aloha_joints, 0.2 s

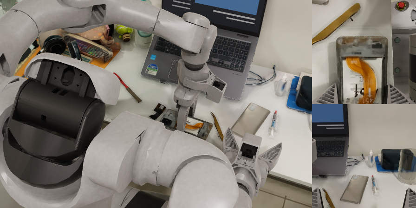R joints -142 3 8 -166 4 -24 8, 360 -248 184, 94 3 -35, 2 -100 -1, 119. L joints -19 5 105 -82 -37 69 -51, 477 -33 37, 1 5 -100, -100 6 -1, 68. Camera -361 -288 1009, 64 27 -72, 39 -92 0
[-0.337, 0.095, 1.841, -1.426, -0.649, 1.208, -0.891, 0.57, -2.484, 0.058, 0.138, -2.894, 0.076, -0.419, 0.131, 0.99]

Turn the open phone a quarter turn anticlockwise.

[-0.320, 0.072, 1.852, -1.384, -0.703, 1.218, -0.849, 0.23, -2.484, 0.058, 0.138, -2.894, 0.076, -0.419, 0.131, 0.99]
